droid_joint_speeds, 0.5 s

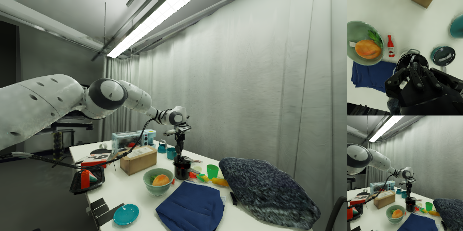R joints 22 50 -25 -65 19 112 66, 758 83 138, 0 -2 -100, 92 39 -1, 21. Camera 178 -393 449, 73 68 -4, 69 -73 3

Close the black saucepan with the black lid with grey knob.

[-0.01, 0.02, 0.01, -0.02, 0.01, 0.04, -0.01, 1.00]
